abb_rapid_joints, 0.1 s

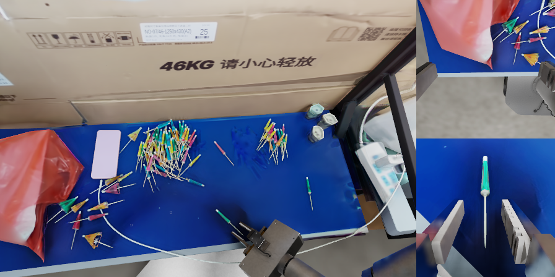R joints 151 -85 -60 90 -22 -55 -50, 308 -89 36, 54 49 -69, 68 -74 0, 28. L joints -127 -59 131 -114 -52 116 -56, 386 447 280, 2 1 -100, 3 -100 0, 78. Camera 281 56 772, 38 -10 -92, -8 -99 8
T_ROB_R: MoveAbsJ [150.7,-85.2,-59.9,89.9,-22.4,-55.1,-50.4], vmax, fine, tool0;
T_ROB_R: g_MoveTo 28.1;
T_ROB_L: MoveAbsJ [-127.4,-58.6,131.5,-114.3,-51.6,116.1,-55.5], vmax, fine, tool0;
T_ROB_L: g_MoveTo 77.6;

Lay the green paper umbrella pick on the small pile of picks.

T_ROB_R: MoveAbsJ [149.9,-85.3,-60.1,86.9,-23.7,-53.0,-48.9], vmax, fine, tool0;
T_ROB_R: g_MoveTo 28.2;
